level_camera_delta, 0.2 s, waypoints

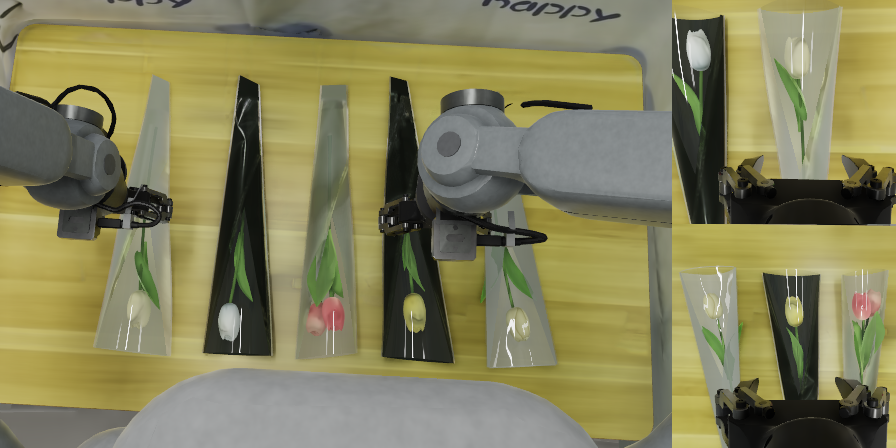R 119 948 219, 1 100 1, -100 1 2, 89. L -286 1042 261, 0 100 1, -100 0 4, 89. Camera 1122, 0 97 24, 100 0 0

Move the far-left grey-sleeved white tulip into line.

R500500500500500500501 L499436497499500500501
